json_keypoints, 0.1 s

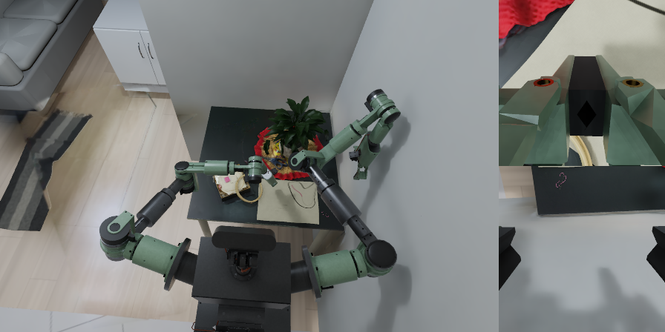R 403 -426 375, -1 0 -100, 100 -3 -1, 75. L 470 -107 80, 19 -29 -94, -76 -65 4, 0. Camera -193 -21 1360, 51 3 -86, 7 -100 1
{"right": {"points": [404.1, -426.2, 495.2, 355.5, -425.3, 375.6, 450.9, -427.7, 374.8]}, "left": {"points": [447.1, -72.7, 192.1, 462.8, -113.5, 79.9, 478.0, -100.6, 79.1]}}

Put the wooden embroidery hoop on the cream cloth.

{"left": {"points": [441.3, -66.6, 194.6, 438.2, -116.3, 81.3, 487.3, -80.7, 80.5]}}
